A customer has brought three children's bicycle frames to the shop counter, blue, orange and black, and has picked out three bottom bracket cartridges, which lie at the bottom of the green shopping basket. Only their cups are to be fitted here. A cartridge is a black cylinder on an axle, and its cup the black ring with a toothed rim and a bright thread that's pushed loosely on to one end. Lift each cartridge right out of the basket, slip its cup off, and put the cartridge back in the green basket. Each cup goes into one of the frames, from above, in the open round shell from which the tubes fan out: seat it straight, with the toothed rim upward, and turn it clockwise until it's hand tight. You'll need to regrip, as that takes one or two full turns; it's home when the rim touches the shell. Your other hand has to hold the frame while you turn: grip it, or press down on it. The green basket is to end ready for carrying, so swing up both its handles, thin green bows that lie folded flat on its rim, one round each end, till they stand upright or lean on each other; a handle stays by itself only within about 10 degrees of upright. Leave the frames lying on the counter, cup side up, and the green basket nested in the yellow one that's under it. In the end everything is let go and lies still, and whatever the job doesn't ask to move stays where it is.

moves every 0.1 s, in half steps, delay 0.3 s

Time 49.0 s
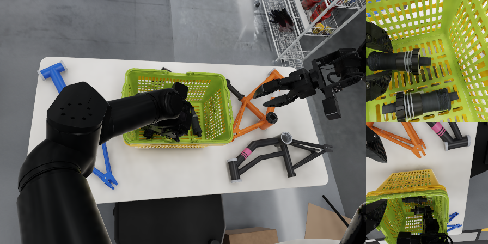C567 R592660333441580491420441510069e653588277 L508709318470594514593532481034e471599273

R463464487445524490500 L556394548525526482490
R453460488439528487500 L561396539531528483490
R441456491436532481500 L566402519535530485490
R437458495434534477500 L565402511537530487490
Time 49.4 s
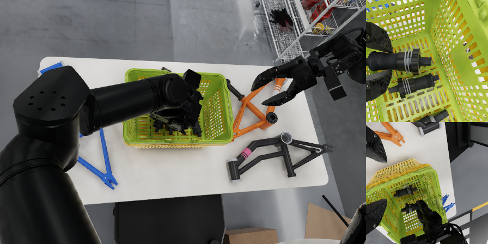C567 R586651331438575476423450540069e648584282 L517692323482595523593525472034e465592273

R434460503438536475500 L568406500539530491490
R433466509439540471500 L568406500544528492490e479506484
R439472515445538468500 L566414497540526495490e489510487
R443478517451534470500 L557426491536522495490
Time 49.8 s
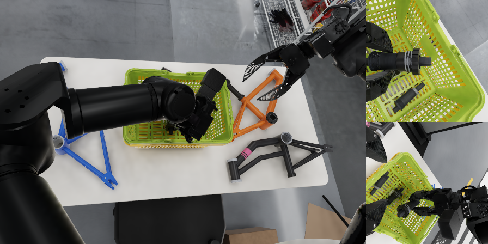C567 R575643331439568458434487574069e645580285 L530674326498588547587525458034e458587271

R457488518466526477500 L544444492528516498490
R469492515476520482500 L534458495520510498490
R485498507487510489500 L516476501510504499490
R494498500 L510488499
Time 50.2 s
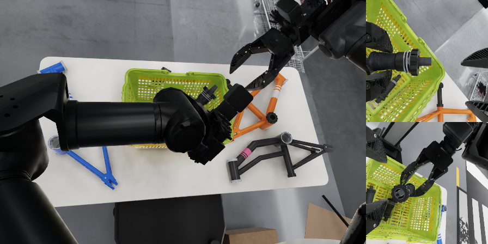C567 R563638334440563450458528586069e636575291 L542659325511572568580535451034e456588269

L502492504
L502492504
L502492504
L502492504
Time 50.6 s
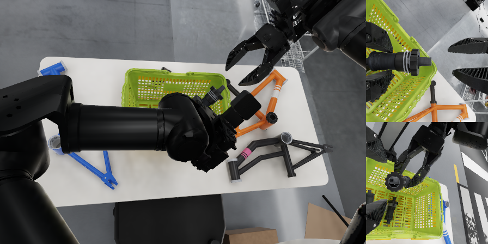C567 R560637336441563450466537586069e630573292 L545656324513569572578537450034e456589269

L502492504
L502494502
L500496502
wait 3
R492510495
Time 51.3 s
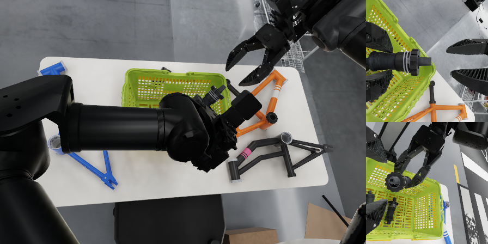C567 R561637335441563449466538586069e630573292 L545655324513568572578537450034e456589270

R485520487498500502500
R476530478
R472536474498500504500
R472530474
R476528476
R483518483498500500486
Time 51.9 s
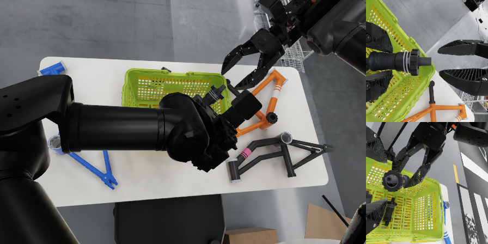C567 R557641333440562449466538586069e630575292 L545655324513568572578537450034e456589270

R489514487498500500486
R493508493500500500489
R496506494500500500495
hold
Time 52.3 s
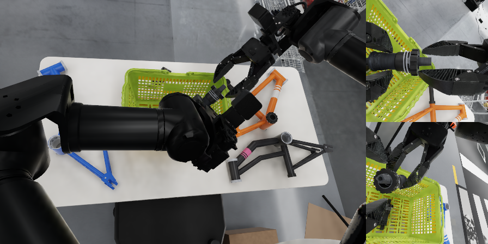C567 R553645329440561448465538586064e630577292 L545655324513568572578537450034e456589270

hold
hold
R502504498
R502506498
